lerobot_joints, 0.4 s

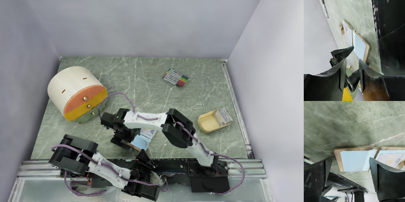R joints 69 130 103 -63 2 5, 142 65 19, 4 -3 -100, 90 -44 4, 81. L joints -109 99 46 -25 -60 16, 59 15 62, 78 -38 -50, -44 24 -86, 27. Camera -180 10 948, 52 -4 -85, -1 -100 4
{"right_j1.pos": 69.4, "right_j2.pos": 130.0, "right_j3.pos": 102.6, "right_j4.pos": -63.3, "right_j5.pos": 2.4, "right_j6.pos": 5.2, "right_grip.pos": 92, "left_j1.pos": -109.4, "left_j2.pos": 99.1, "left_j3.pos": 45.8, "left_j4.pos": -24.6, "left_j5.pos": -59.7, "left_j6.pos": 15.6, "left_grip.pos": 30}

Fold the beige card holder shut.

{"right_j1.pos": 69.4, "right_j2.pos": 131.5, "right_j3.pos": 102.8, "right_j4.pos": -63.0, "right_j5.pos": 2.4, "right_j6.pos": 5.4, "right_grip.pos": 92, "left_j1.pos": -109.4, "left_j2.pos": 99.1, "left_j3.pos": 45.8, "left_j4.pos": -24.6, "left_j5.pos": -59.7, "left_j6.pos": 15.6, "left_grip.pos": 29}
